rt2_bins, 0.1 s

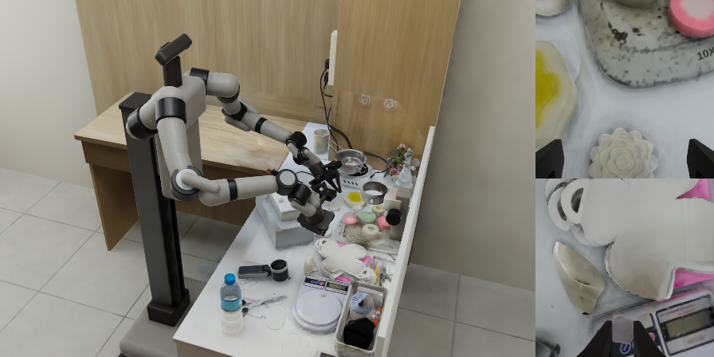R 539 -112 176, 17 35 -92, 97 -23 9, 11. L 487 255 65, 69 -27 -67, -36 -93 1, 62. Camera 863 -1439 1310, -29 77 -56, 93 36 0

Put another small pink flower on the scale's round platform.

0 132 100 113 128 132 102 236 128 128 128 128 128 128 80
